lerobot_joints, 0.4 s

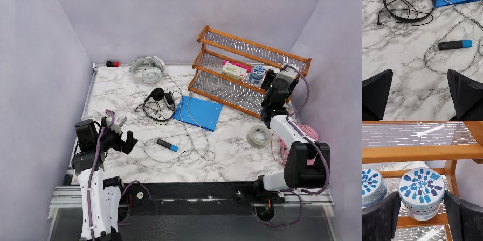R joints -1 81 49 28 30 0, 436 -396 241, 85 -52 -8, -52 -86 3, 64. L joints 15 35 38 -43 41 26, 207 257 181, 72 -49 -49, -54 -84 4, 87. Camera -167 45 956, 49 -1 -87, -1 -100 1
{"right_j1.pos": -1.4, "right_j2.pos": 81.2, "right_j3.pos": 48.7, "right_j4.pos": 28.4, "right_j5.pos": 29.8, "right_j6.pos": 0.3, "right_grip.pos": 71, "left_j1.pos": 14.7, "left_j2.pos": 35.1, "left_j3.pos": 38.5, "left_j4.pos": -42.9, "left_j5.pos": 41.4, "left_j6.pos": 25.6, "left_grip.pos": 97}

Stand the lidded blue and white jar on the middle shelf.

{"right_j1.pos": -4.2, "right_j2.pos": 88.0, "right_j3.pos": 53.4, "right_j4.pos": 29.2, "right_j5.pos": 25.9, "right_j6.pos": 2.2, "right_grip.pos": 26, "left_j1.pos": 14.7, "left_j2.pos": 35.1, "left_j3.pos": 38.5, "left_j4.pos": -42.9, "left_j5.pos": 41.4, "left_j6.pos": 25.6, "left_grip.pos": 98}
